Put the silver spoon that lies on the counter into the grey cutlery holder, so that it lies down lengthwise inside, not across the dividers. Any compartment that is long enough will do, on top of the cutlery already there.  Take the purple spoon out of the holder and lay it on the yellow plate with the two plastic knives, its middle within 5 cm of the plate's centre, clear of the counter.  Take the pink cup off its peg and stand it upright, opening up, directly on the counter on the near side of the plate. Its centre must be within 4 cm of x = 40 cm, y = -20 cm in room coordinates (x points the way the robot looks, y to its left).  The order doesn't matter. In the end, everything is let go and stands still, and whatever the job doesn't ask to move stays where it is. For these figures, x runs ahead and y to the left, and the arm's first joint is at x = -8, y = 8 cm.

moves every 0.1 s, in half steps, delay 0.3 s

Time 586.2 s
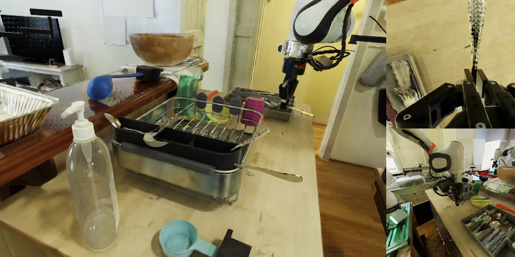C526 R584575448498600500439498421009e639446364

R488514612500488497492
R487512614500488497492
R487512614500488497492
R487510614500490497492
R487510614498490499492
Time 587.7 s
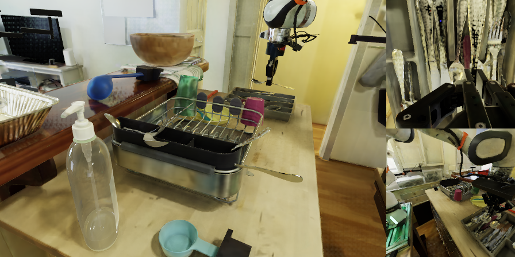C526 R584569498500600500454500411009e626465392

R488516538
R487516535
R487516535500494500492
R488516533500494500492
R489518526
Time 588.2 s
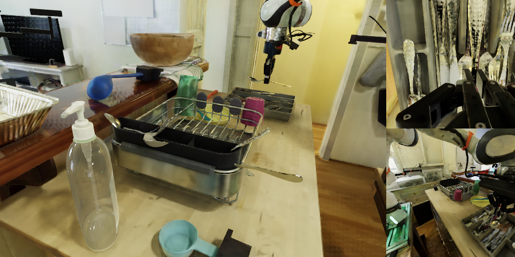C526 R583569504500600499456500410009e625469396

R490518520
R491518516
R491518513
R489516512
R490518510
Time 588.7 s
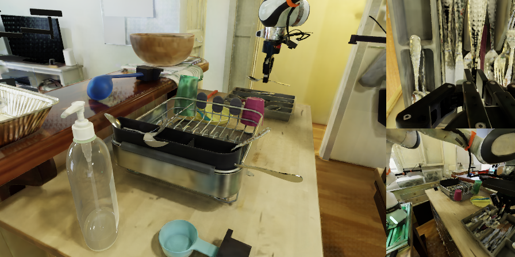C526 R583569507500600499457500410009e624472398

R493516510
R494512508
R498506506
R499500504
hold
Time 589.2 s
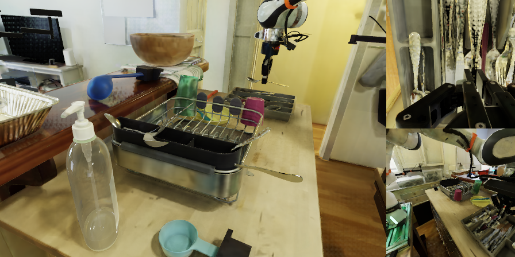C526 R582570508500600499458499409009e624473399

R500496500
hold
hold
hold
hold
